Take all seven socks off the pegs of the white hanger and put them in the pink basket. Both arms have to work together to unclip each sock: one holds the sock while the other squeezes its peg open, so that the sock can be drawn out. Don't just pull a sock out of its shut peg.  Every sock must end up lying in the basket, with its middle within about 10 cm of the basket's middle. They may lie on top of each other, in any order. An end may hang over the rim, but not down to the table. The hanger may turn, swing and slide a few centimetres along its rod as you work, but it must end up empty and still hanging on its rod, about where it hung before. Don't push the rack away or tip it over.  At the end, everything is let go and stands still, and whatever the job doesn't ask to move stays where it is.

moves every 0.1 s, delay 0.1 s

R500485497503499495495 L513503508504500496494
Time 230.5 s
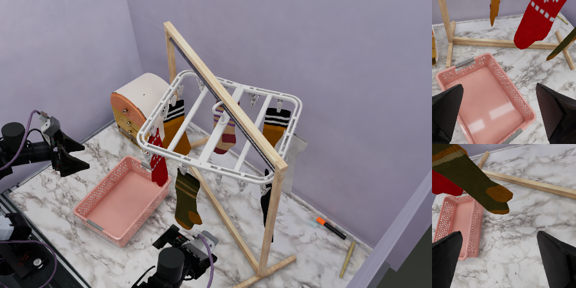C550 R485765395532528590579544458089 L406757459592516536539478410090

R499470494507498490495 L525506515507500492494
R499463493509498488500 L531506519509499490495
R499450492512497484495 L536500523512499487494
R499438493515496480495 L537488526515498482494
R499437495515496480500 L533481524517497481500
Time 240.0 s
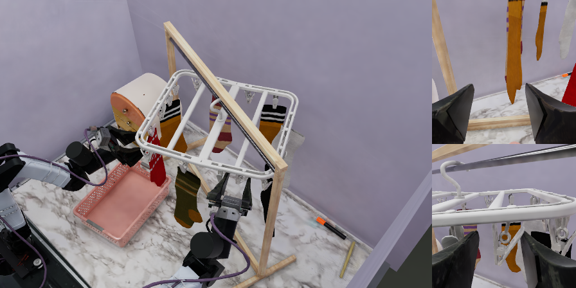C550 R517723417525446581596500470050 L445768484585463538540499408063

hold
hold
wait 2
R497500485 L505498498
R494500470 L511496495
R491501457 L516495492
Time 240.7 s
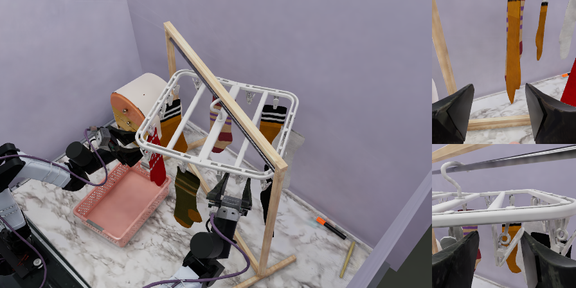C550 R516722416524446581596499471050 L446768483585463537539499408063

R493504463 L513494496
R485508470499499503500 L515492502
R480514476497499505500 L517493506500497501500
R476520474495500507500 L521493507500497501500
R483517480496500506500 L518499508500497502500
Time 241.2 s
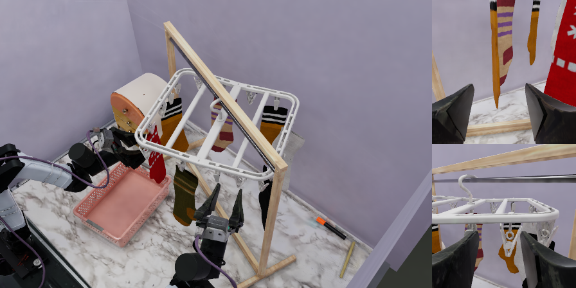C550 R507718401522443579595496470050 L450763479585461535538499407063

R481517487494501507500 L520505509499497503500
R481523496492503509500 L521508511499497504500
R476530500489504512500 L524504513499497503500
R484528501490505511500 L520503510500497503500
R487526504490508510500 L520504512500497503500
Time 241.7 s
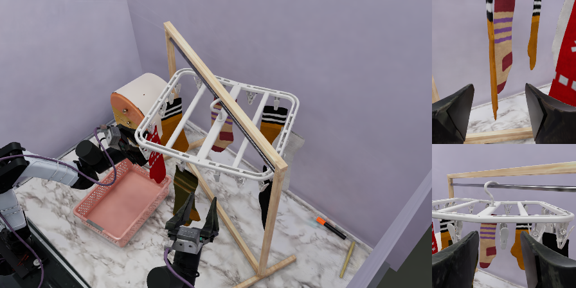C550 R490713394519442579596495473050 L456762480585462535538499407063

R490530511488511511500 L520505513500497503500
R484531517487511511500 L522504516500498502500
R492528513487511509500 L519506514499498503500
R500523510488514507500 L516507513499498503500
R503517507490514505500 L515506512499498502500
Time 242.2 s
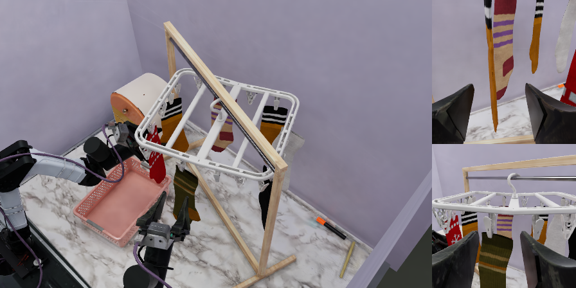C550 R479717397524449583596499471050 L461762483585462536538499408063

R498513508492512504500 L514505512
R497513507492510503500 L514506512
R502511505493511503500 L512507511
R503510503494510502500 L511505510
R503510504495508502500 L511506510
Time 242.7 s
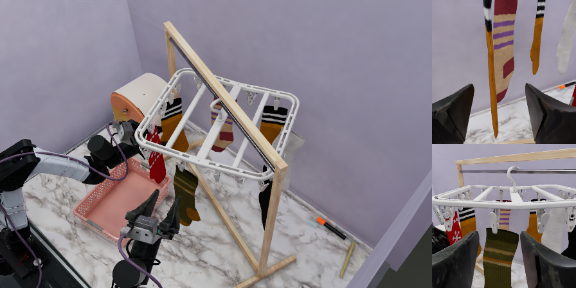C550 R473717398530452583594500466050 L463761484585462536538499408063

R501510504495507502500 L510506510
R500510506494506502500 L510507510
R498509507495505501500 L510507510499499503500
R501510506495505501500 L509507510
R504511506495505501500 L508507510499499502460
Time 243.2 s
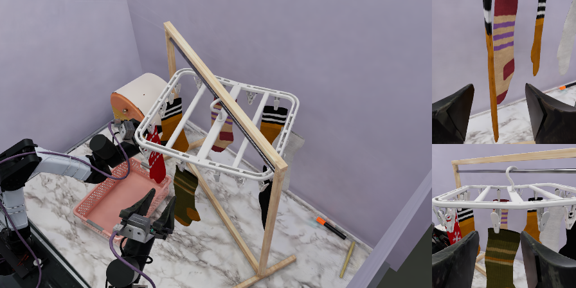C550 R471716398534454582593501462050 L465761485585462536538499408063

R505510505495504501500 L508508509499499502460
R505509505496503500500 L507508509499499502460
R503509505496502500500 L507507509499498502475
R503510505496502500500 L506505509500499502479
R502509505496501500500 L505506508500499502494
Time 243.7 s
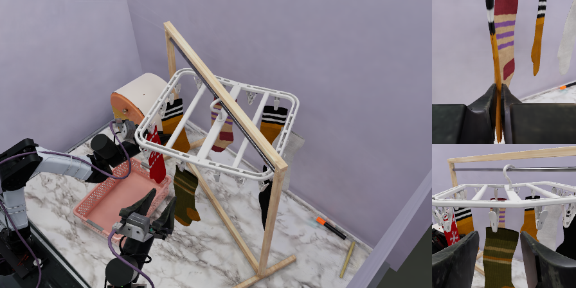C550 R472717399536455582592500460050 L466762485585462536538499408004

R501508505497501500500 L503506506
R501507503 L501505503
R501504501 L501502501
R500503500
R500502500
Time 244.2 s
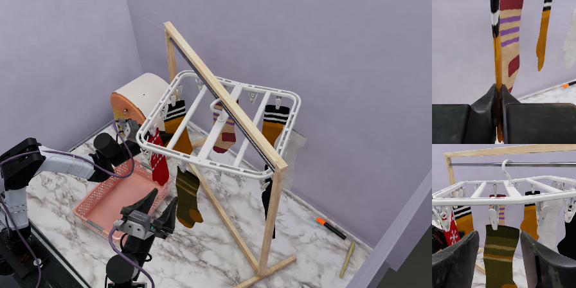C550 R473719400537457582591499459050 L467763487586464537539499408004

R500502500
R500502500
R500502500
R500503501
R500503501
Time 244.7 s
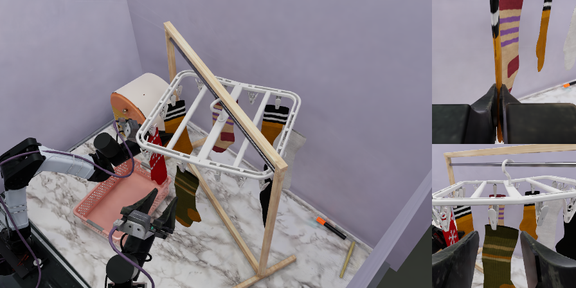C550 R473719400537457582591499459050 L467763487586464537539499408004

R500503501
hold
hold
L494492491500493499496
L488486483500486499496
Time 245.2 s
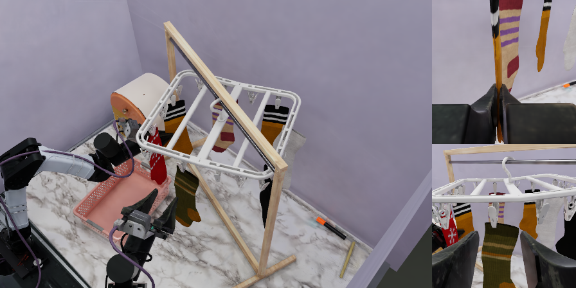C550 R473720400537458583591499459050 L467763487585464537540500408004

L483479474499487499496
L478474466499491499496
L474475470499494498496
L474481475499495498496
L479495475498496500496
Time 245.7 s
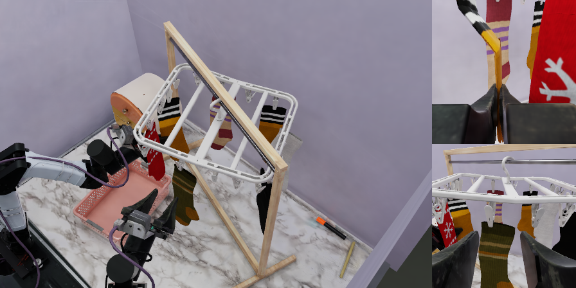C550 R473720400537458583591499459050 L463754477581461543547499412004

L483506471497497502496
L487509466497499502496
L487507466497499501496
L488504466496499499496
L488502465496499498496
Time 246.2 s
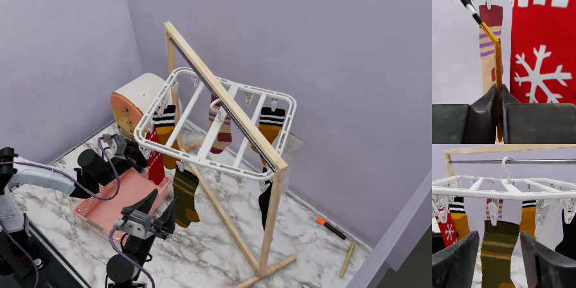C550 R473720400537458583591499459050 L460754464581462545548497412004

L490503462496500497496
L492503461496500496496
L495505459495500496496
L498507459494500495496
L498509472495499497496
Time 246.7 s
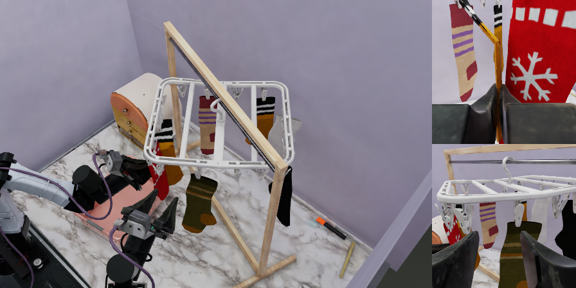C550 R473720400537458583591499459050 L461753447580461545545491411004

L504514473494500497496
L509517472494500497496
L509513474494500497496
L514509469493502495496
L516503468492503493496
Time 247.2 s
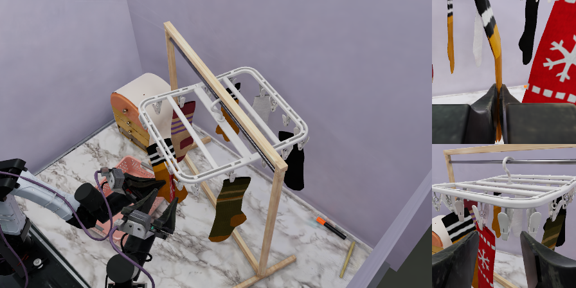C550 R473720400537458583591499459050 L464759437581463545543486411004

L513498475493502492496
L515501475492502492496
L516502477491503493497
L514501481491503493496
L513502482492503494496
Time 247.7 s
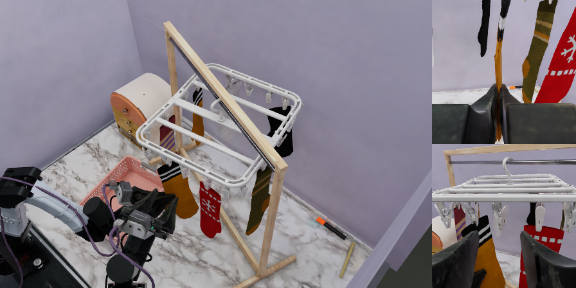C550 R473720400537457583591499459050 L473761426580460546540477411004

L511502485492503495496
L512502486492503495496
L508502488494503496496
L507503489494503497496
L506503491495503497496
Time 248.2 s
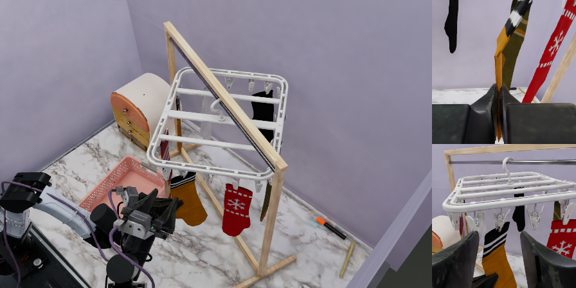C550 R473720400537457583591499459050 L477762423579460547538471412004

L507502490495503497496
L507503490495503497496
L505503491496503498496
L505504491495503498496
L505503491495503497496
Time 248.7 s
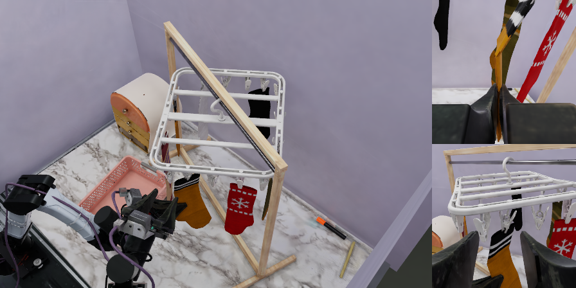C550 R473720400537457583591499459050 L479762421579460547536468412004

L505503491496503498496
L503503492497503498496
L501503493497502499496
L500502494497502499496
L500502494497502499496
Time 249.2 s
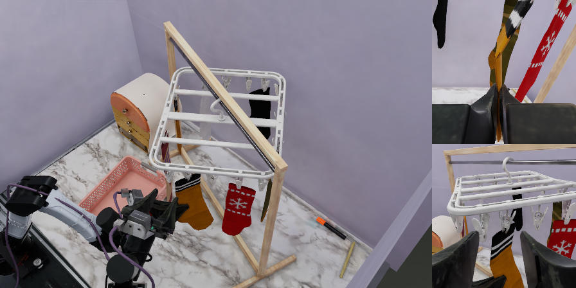C550 R473720400537457583591499459050 L481762420578460547535466413004

L500502494498502499496
L500502495
L500502497
L500501499
L500501500
